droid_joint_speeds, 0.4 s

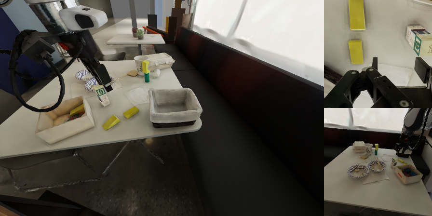R joints -7 12 -16 -145 7 165 -1, 454 -201 118, 12 -7 -99, 47 88 0, 60. Camera 191 -487 329, 70 18 -69, 27 -96 3

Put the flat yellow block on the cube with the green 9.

[-0.25, 0.30, 0.05, 0.28, 0.15, -0.11, -0.32, 0.33]
